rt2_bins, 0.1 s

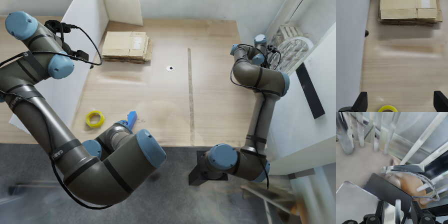R 773 -810 -44, -3 -53 -85, -89 -37 25, 38. L 368 367 415, 46 1 -89, 0 -100 -1, 87. Camera -200 -49 1006, 47 0 -88, 2 -100 1

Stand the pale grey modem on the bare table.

0 128 128 127 128 128 128 144 128 128 128 128 128 128 1
